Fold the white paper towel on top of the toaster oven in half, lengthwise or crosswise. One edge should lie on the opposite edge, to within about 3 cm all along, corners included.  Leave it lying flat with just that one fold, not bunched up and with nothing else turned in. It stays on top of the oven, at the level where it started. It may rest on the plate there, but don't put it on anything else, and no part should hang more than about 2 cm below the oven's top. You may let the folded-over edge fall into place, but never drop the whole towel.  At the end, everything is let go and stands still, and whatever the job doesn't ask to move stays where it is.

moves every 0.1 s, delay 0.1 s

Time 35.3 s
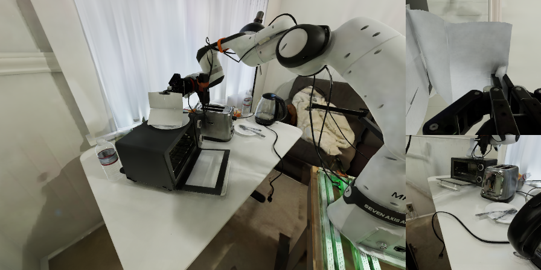C532 R460538400450502414500400498009e575501380

hold
hold
hold
R502502500
R502503500
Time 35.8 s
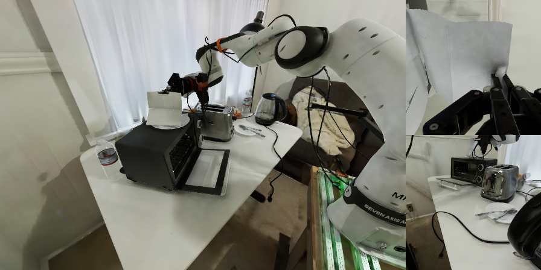C532 R459538400450502413500400497009e575502380

R502502499
R502502499
R501501498
R501501498
R501501498
R502500499
R502500499
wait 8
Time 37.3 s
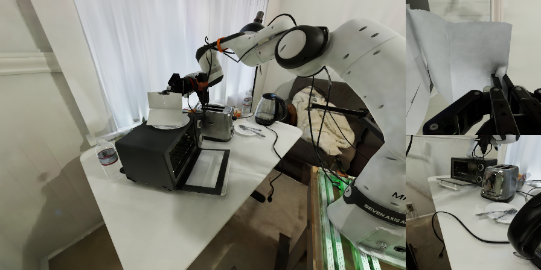C532 R459538400450504413499400496009e575502380

hold
hold
hold
hold
hold
R501498508502500500540
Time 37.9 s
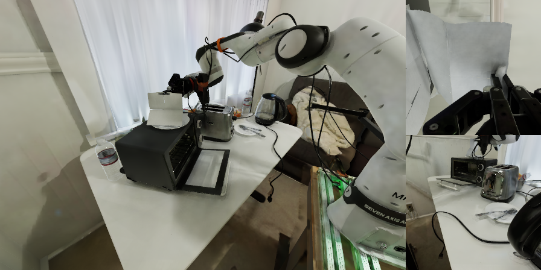C532 R460538400450504413499400496009e575501380

R502496515505500500540
R505492527513500498540
R507489536520499497531
R511486538524499496522
R514486536526499495514
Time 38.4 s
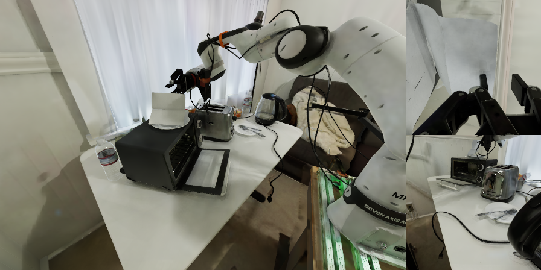C532 R462537407450515415498401484040e576501380

R518489523526499495505
R518491512524499495500
R515494503520499496500
R512498496516500497500
R509502491513501497500
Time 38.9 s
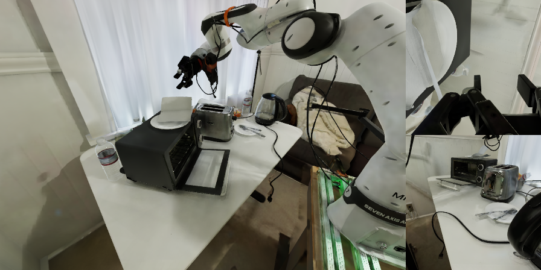C532 R470531415452540422494410458050e578494378

R507504489510501498500
R506505489509501498500
R505504489508501498500
R504504490508501498500
R503503490507501498500
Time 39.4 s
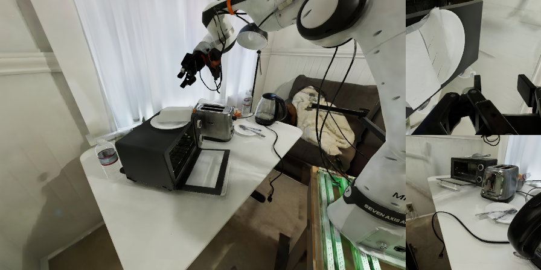C532 R475530413453551428492416446050e581481371

R501502492507501499500
R499503494505501499500
R496503495503501499500
R494504497
R493505498
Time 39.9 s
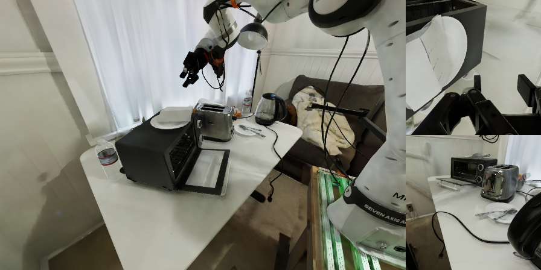C532 R477529411453555431491419442050e583475367

R492505499
R491504499
R492503499
R494502499
R497501500
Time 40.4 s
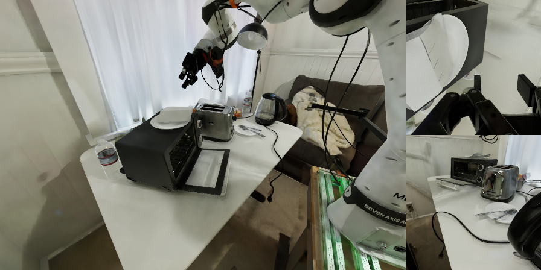C532 R476530410453556431490420441050e583475366

hold
R501500502
hold
hold
hold
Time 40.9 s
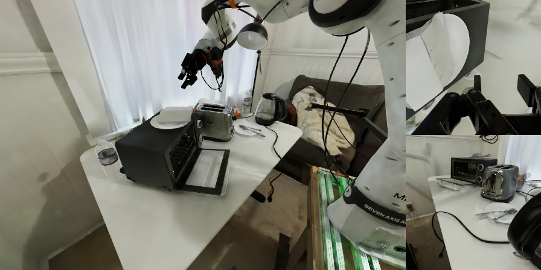C532 R476531411453556432490420441050e583475366

hold
hold
hold
hold
hold
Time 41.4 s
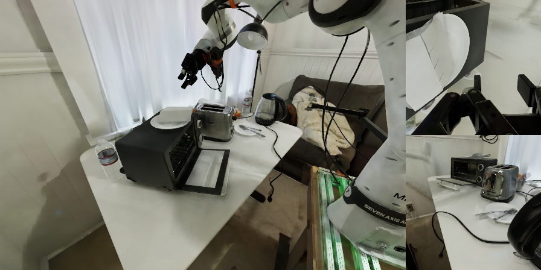C532 R476531411453556432490420441050e583475366

hold
hold
hold
hold
hold
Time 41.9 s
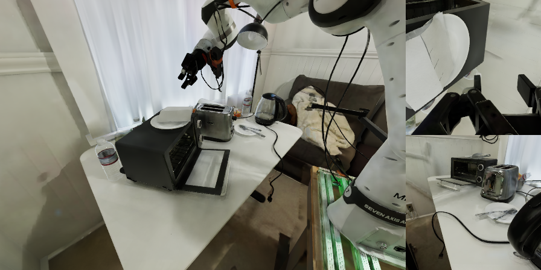C532 R476531411453556432490420441050e583475366

hold
hold
hold
hold
hold
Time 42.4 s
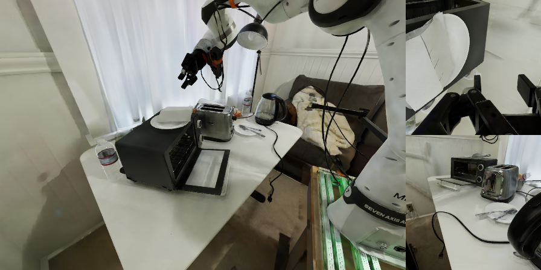C532 R476531411453556432490420441050e583475366

done
